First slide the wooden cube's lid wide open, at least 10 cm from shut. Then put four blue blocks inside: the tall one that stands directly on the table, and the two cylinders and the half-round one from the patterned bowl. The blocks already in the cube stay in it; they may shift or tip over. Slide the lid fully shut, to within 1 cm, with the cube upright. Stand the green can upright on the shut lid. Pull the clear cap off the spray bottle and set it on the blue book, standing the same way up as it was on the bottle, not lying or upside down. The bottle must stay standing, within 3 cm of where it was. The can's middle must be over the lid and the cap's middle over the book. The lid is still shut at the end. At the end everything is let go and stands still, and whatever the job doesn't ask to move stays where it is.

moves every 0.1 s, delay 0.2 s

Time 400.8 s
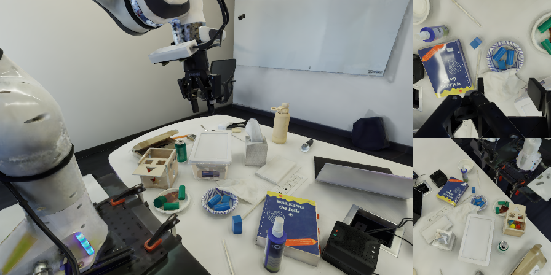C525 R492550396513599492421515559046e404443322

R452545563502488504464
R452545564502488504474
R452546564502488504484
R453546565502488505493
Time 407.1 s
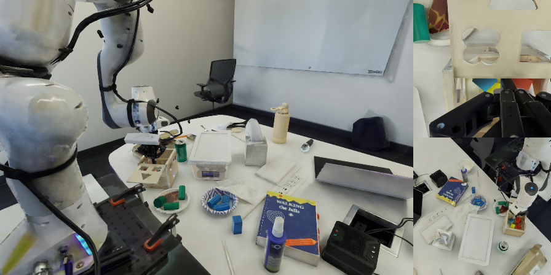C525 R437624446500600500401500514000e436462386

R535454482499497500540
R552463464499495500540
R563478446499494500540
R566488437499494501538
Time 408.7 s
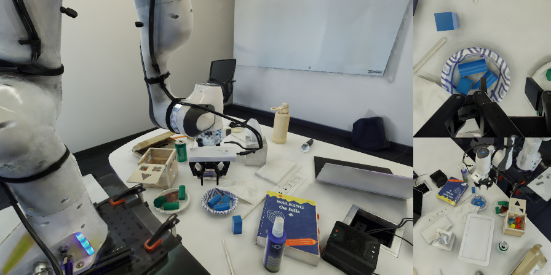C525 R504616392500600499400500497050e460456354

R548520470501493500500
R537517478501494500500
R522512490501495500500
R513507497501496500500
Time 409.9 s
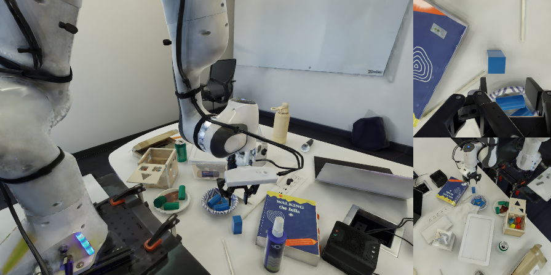C525 R522623379500600500401500490050e471462348

hold
hold
hold
hold
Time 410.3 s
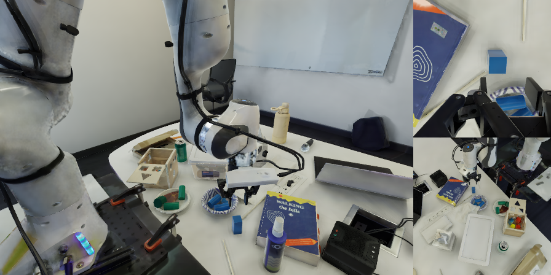C525 R522623379500600500401500489050e473464347

hold
R503511500
R505522501
R505534501
R504543500
R503544500
R502541501
R501534502
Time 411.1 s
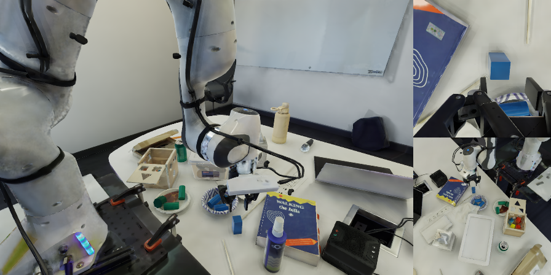C525 R522632379499600501401499488050e477469349

R501529501
R502519501
R503511500
R504504500
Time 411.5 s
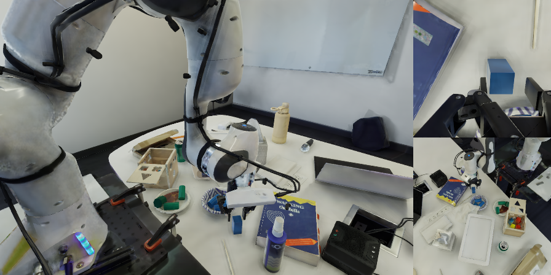C525 R521642379498600501401498488050e482476352

R504501500
R502500500
hold
hold
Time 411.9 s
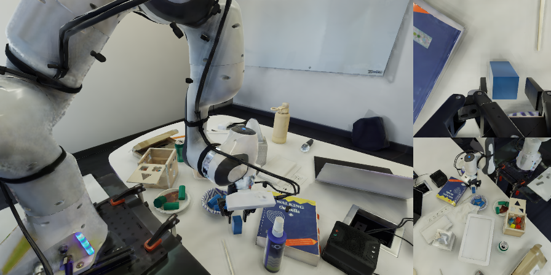C525 R522643379500600500401500489050e483478353

hold
hold
hold
hold
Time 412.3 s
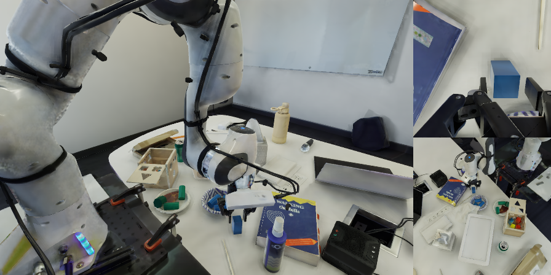C525 R522643379500600500401500490050e483478354

hold
hold
R499499500500500500460
R499499500500500500460
R497499499500500500460
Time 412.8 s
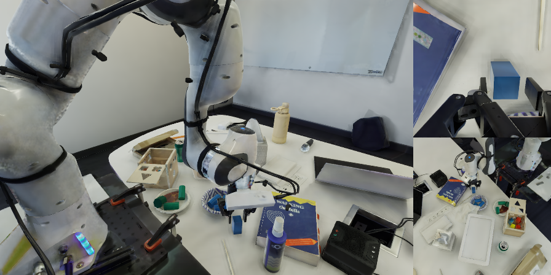C525 R522643379500600500401500490047e483478354

R496499499500500500463
R493485498500500500471
R491472498500500501471
R479458512500501499471
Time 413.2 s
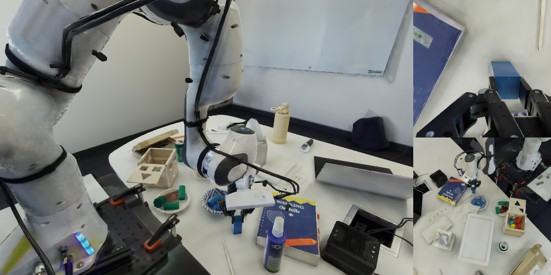C525 R522643379500600500401500489029e482477354

R469447525501503498490
R454442540501504497490
R444441551500505496490
R437444556500505495490
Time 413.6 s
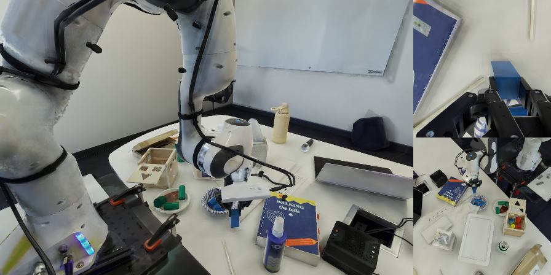C525 R518634385502600501400502491029e476470357

R436447556500506494490
R437451554501507494490
R439453553501507494490
R441456553501508495490
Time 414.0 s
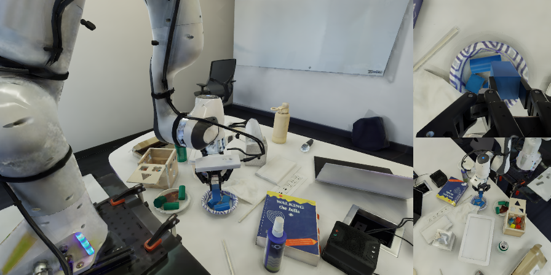C525 R500621405508600502400508495029e459460365

R441458552501508495490
R441460552500508495490
R442462552499507495490
R443465554499507495490
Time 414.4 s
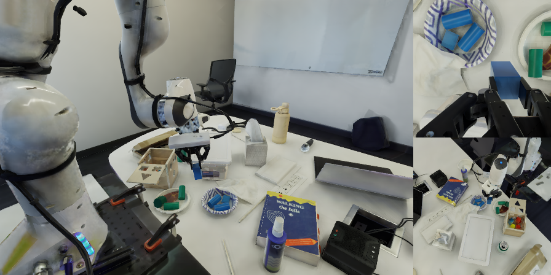C525 R482611424514599504401514502029e442454370

R447466557499507494490
R450470560499507493490
R451474563499507493490
R453483562498507493490
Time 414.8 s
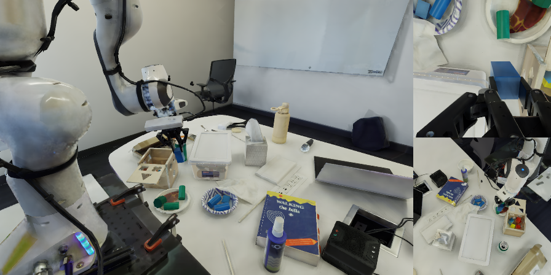C525 R463603442518598504402518507029e430451372

R455491562498506494490
R467502550498505495490
R477510538497504496490
R491511522497503497490
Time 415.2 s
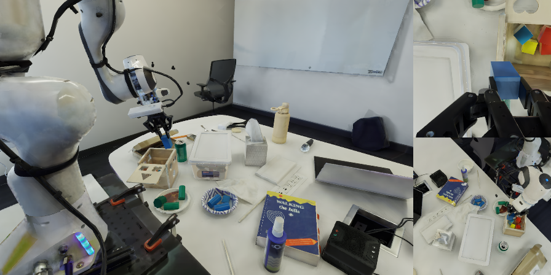C525 R447597461524597504404523513029e423452375

R499508512497502498490
R502504505497502498490
R502500502497501498490
R502498501
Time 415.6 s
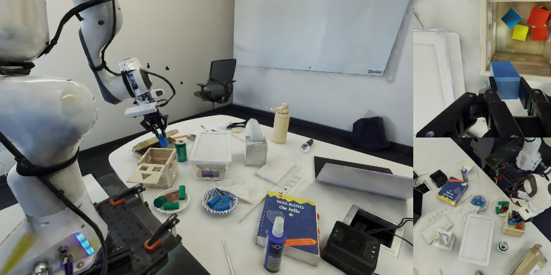C525 R445600466525597503404525515029e421455381

R501498500
hold
hold
hold
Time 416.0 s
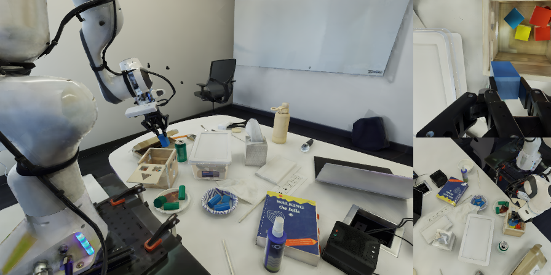C525 R445600466527596501405526515029e421456381

hold
hold
hold
hold
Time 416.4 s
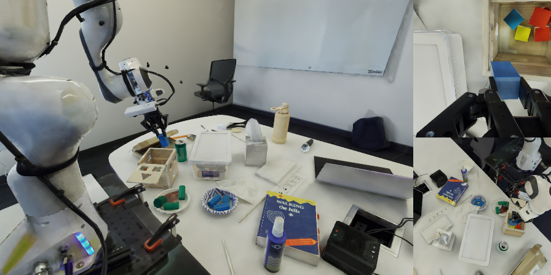C525 R445600466527596501405527515029e421456382

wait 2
R501512503
R501524505
R501538505
R501548505
R501553505
R502553504
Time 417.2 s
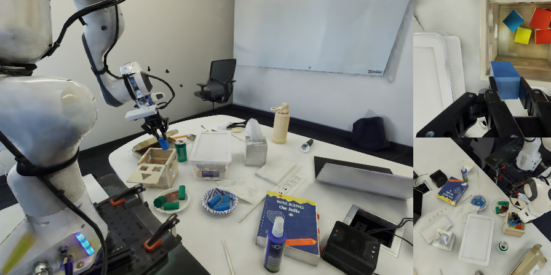C525 R445607466527596499405527515029e421460387

R503549505
R503545505
R502538505
R502533504
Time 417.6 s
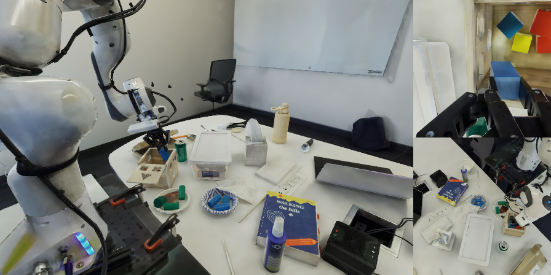C525 R445622465527596499405527515029e421468395

R502528503
R502524502
R502516502
R502509503
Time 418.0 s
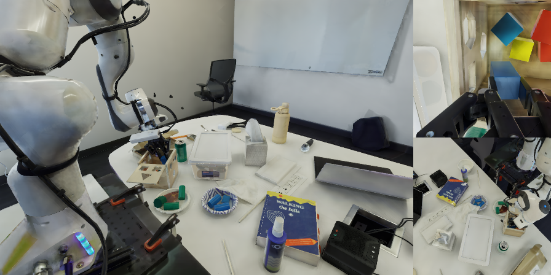C525 R444632465527596499405527514029e420475401

R502503504
R502499504
R502499503
R502499502
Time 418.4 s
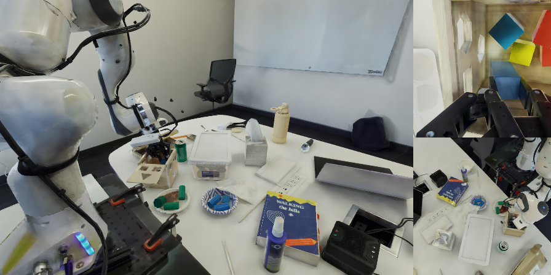C525 R444634465527596499405527514029e419477402

hold
hold
hold
R499500498
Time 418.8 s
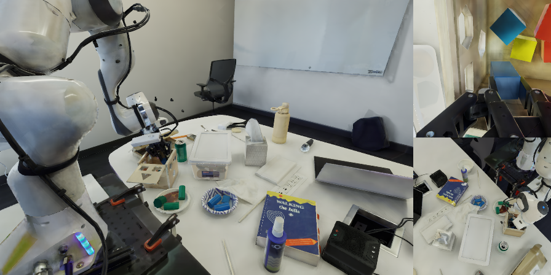C525 R445634466527596501405527515029e419477403

R499500497
R499500498
R499499498
R500499498
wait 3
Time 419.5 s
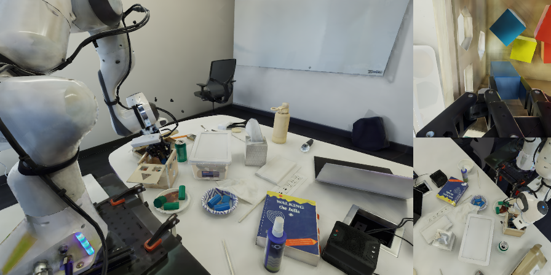C525 R445634465527596501405526515029e419477403

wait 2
R500498500500500501514
R500498500500500501508
R499498498500500501508
R499498496
R498485493
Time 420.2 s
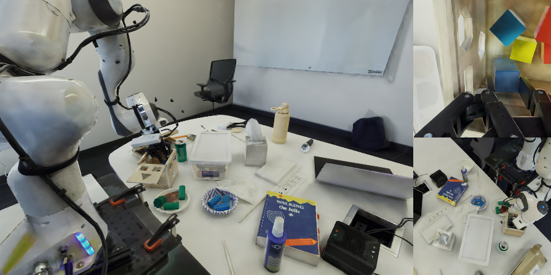C525 R445634465527596501405526515039e419477402

R498473491
R499455491
R499442491
R508438486499502501500
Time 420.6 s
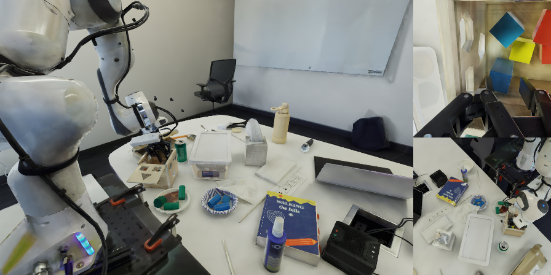C525 R444630465526597502405526515037e419473399

R515438482498504502500
R534455469498508505505
R549471458497511507505
R559490449498514509500
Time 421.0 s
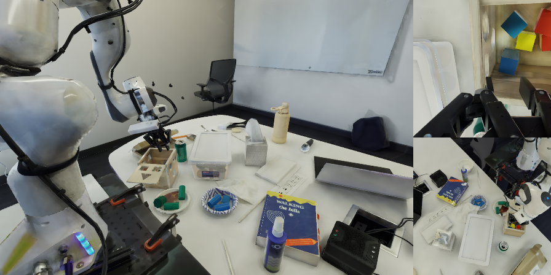C525 R449614463526596502405525520038e423463390

R562502445498515510500
R559512446500515510500
R556517448501514510500
R554521450502514510500
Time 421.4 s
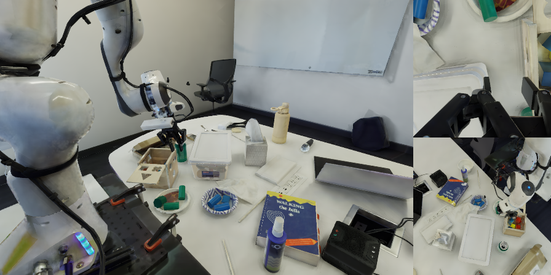C525 R469612447519598497408519535042e433458383

R553525452503514510500
R554531454503515509500
R554536455504515509500
R549538460504514509500
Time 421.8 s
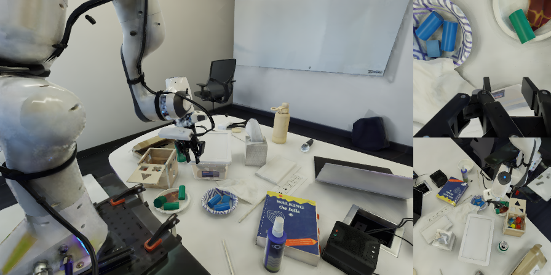C525 R487617430510599496414511550042e445460378

R544538465504513508500
R534532477504510507500
R525527487503507505500
R514519499503504503500
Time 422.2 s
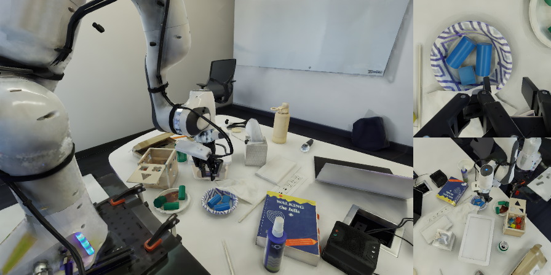C525 R501626414503600497422504563042e458464374

R507513507502501502500
R503509511
R502506512
R503506510
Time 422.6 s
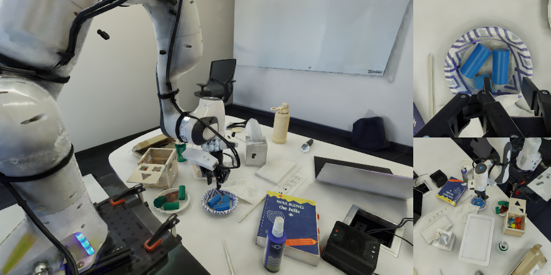C525 R503630411501600498424502565042e464467373

R504506508
R504506506
R503505503
R502504501
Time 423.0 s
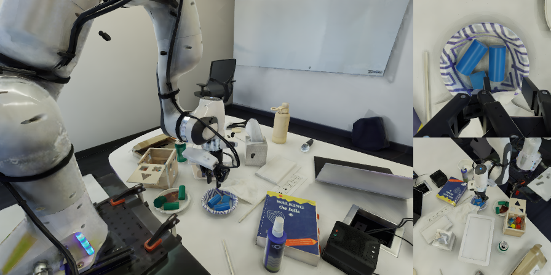C525 R504630413501600499424501565042e464468374

hold
hold
R499498499
R499498499
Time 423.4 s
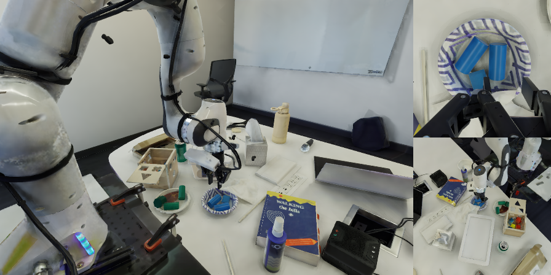C525 R504632414500600500424500565042e466470374

R499498499
R499498499
R499498499
R499498499
R499498499
R499498499
R501510501
R504523502
R503536502
R503547501
R504548501
R505546501
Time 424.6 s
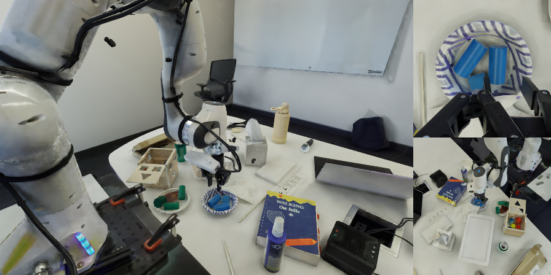C525 R504637413499600499424500565042e468473376

R505540501
R504535500
R504525501
R505517501501499497500
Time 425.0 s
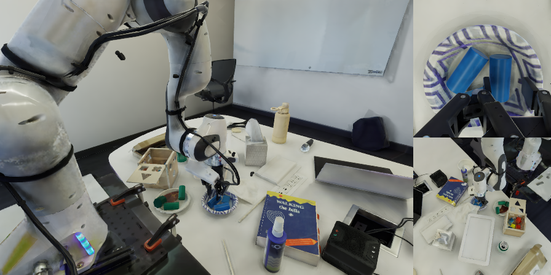C525 R503647413498600499424499565042e472481379

R506510502501499497500
R506507502501499497500
R505506501
R504506501
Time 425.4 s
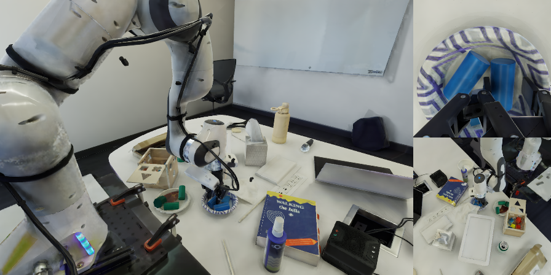C525 R503650413498600499424499565042e473484381

R503506500
R502505500
R501503501
hold
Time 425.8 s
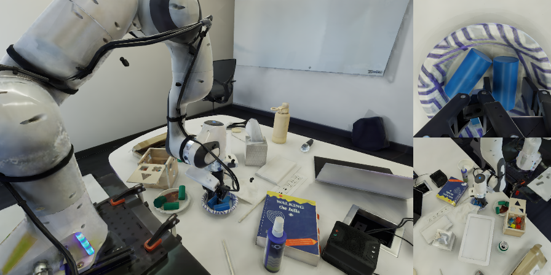C525 R504651413500600500424500565042e473485381

hold
hold
hold
hold
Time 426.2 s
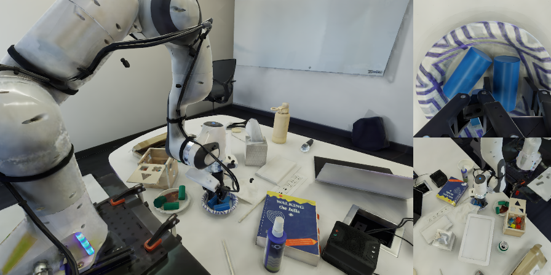C525 R504652413500600500424500564042e473486382

hold
R499499499500500501460
R499499499500500501460
R498499498500501501461
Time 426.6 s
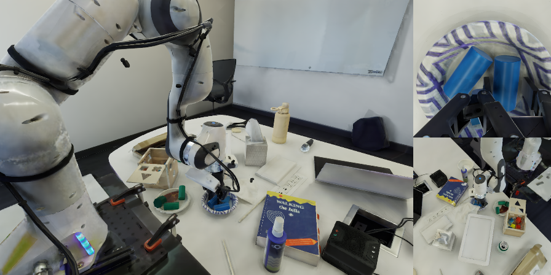C525 R504652413500600500423500564039e473486382

R497498497500501501471
R495485494500501501472
R493471492500500501472
R480456500500497501490
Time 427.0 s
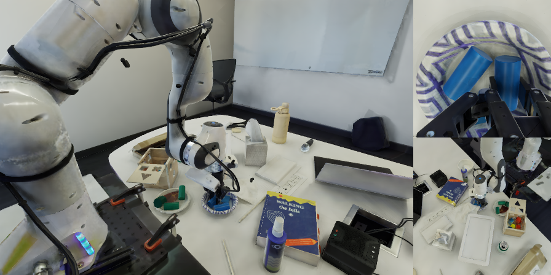C525 R504652413500600500423500564028e473485382

R465444508500493501490
R448436520499489501490
R436433528498486501490
R429433533498485501490
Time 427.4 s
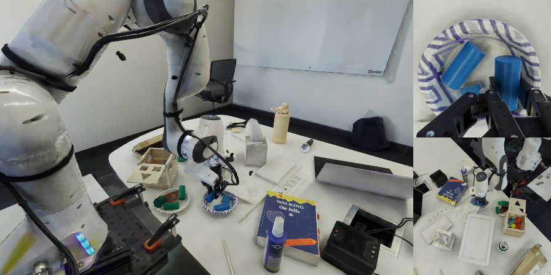C525 R500642417501600502420500560028e467477380

R428435534498485501490
R430438533498486501490
R434441532498486501490
R436445533498485500490
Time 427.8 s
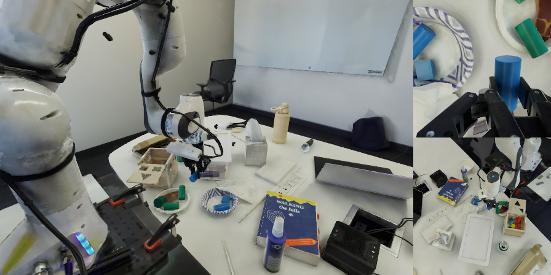C525 R480625431500600501411500546028e453465379

R436448535498485500490
R435453538499485500490
R436456542499485500490
R440466546499486500490
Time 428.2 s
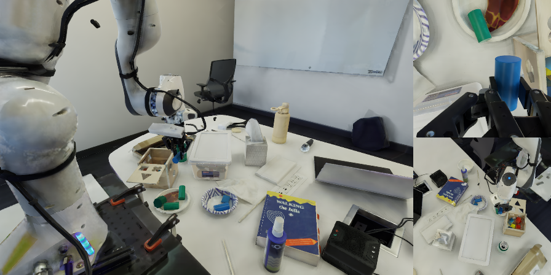C525 R461611445500600501405500532028e442457376

R445475548498487500490
R457489539498490500490
R469500530498493500490
R483506517498496501490
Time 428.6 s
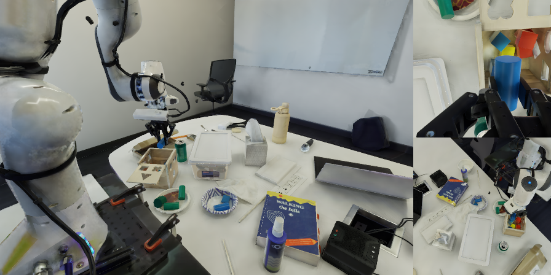C525 R444602459501600502402500518028e435455376

R493508508498498501490
R498506503
R499503502
R499501501
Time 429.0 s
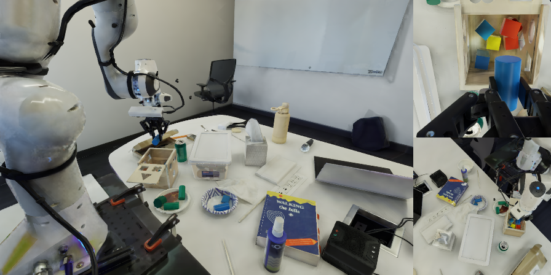C525 R440603463500600502401500515028e434456379

hold
hold
hold
R498501501
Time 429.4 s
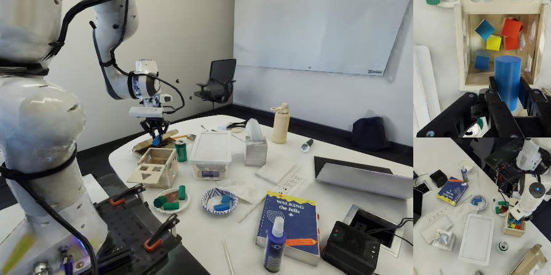C525 R440603463500600501401500515028e434456380

R498501500
hold
hold
hold
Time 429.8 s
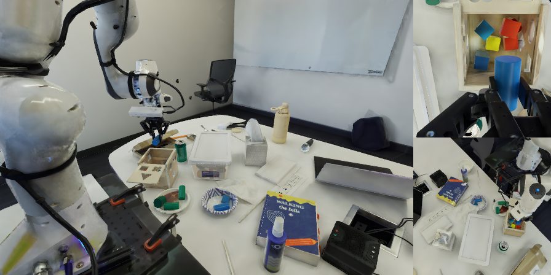C525 R439604463500600500401500515028e434457380

hold
R501511503
R502522505
R502536506
R502546506
R502551506
R501552505
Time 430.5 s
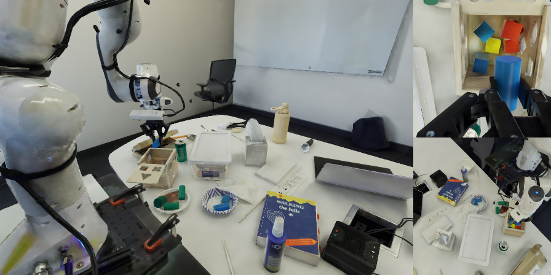C525 R439610463500600499401500513028e436461384

R500547505
R499542505
R499536504
R500531504
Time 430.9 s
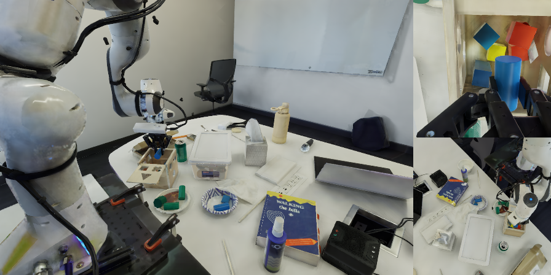C525 R440625462499600499401499513028e439469392

R500526502
R501523500
R501515501
R501509502
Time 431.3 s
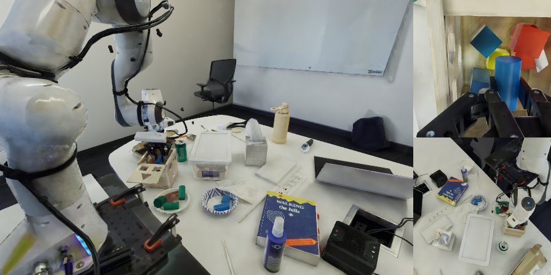C525 R439633462498600498401499513028e439474397

R502503504
R502500504
R502499504
R502500503
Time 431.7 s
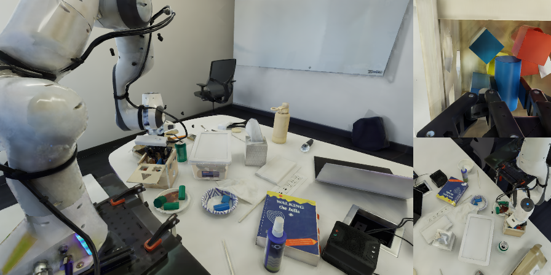C525 R439636461498600499401499513028e439476399

hold
hold
hold
hold
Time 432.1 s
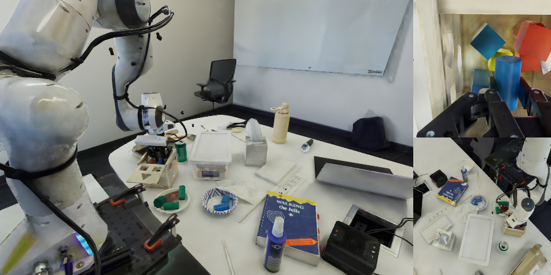C525 R439635463500600500401500514028e438476399

R500500498
R500500498
R499500498
R499500498
R499500498
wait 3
